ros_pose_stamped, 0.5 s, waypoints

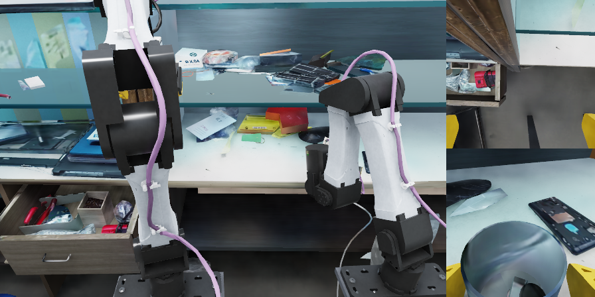R 365 -237 32, 76 -63 -16, -63 -77 5, 68. L 276 263 297, 47 0 -88, -2 -100 -1, 93. Camera -380 123 540, 86 -2 -51, -4 -100 -1
right_pose: {position: {x: 0.3645, y: -0.2372, z: 0.0323}, orientation: {x: 0.722, y: -0.243, z: 0.604, w: 0.235}}
right_gripper: {position: 0.0684}
left_pose: {position: {x: 0.2759, y: 0.2635, z: 0.2971}, orientation: {x: -0.970, y: 0.011, z: -0.243, w: 0.003}}
left_gripper: {position: 0.0930}

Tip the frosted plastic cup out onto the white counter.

right_pose: {position: {x: 0.3673, y: -0.2350, z: 0.0335}, orientation: {x: 0.717, y: -0.247, z: 0.614, w: 0.219}}
right_gripper: {position: 0.0574}
